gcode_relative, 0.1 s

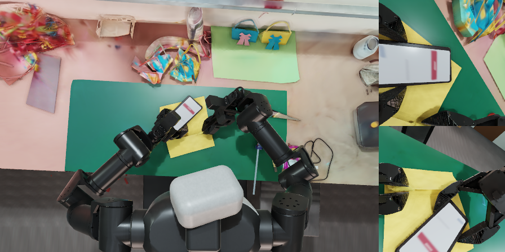R 286 -33 34, -46 55 -70, 89 22 -41, 9. L 344 75 5, 42 -42 -80, -70 -71 0, 82. Camera 218 31 1486, 6 0 -100, 0 -100 0

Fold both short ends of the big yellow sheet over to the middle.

T1 G91 G1 X0.0 Y-0.3 Z-1.3 A-0.1 B0.2 C0.0 S0.0
T2 G91 G1 X0.0 Y0.0 Z-0.5 A0.0 B0.0 C0.0 S40.6
